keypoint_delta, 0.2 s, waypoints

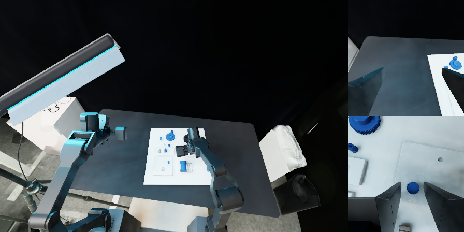R 106 810 438, -8 90 44, 98 0 20, 33. L -289 574 419, 5 63 78, 100 0 -6, 86. Camera 861, 1 75 66, 100 -1 0

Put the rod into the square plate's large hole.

R501503500495500499503500501 L500500500504500500495500500
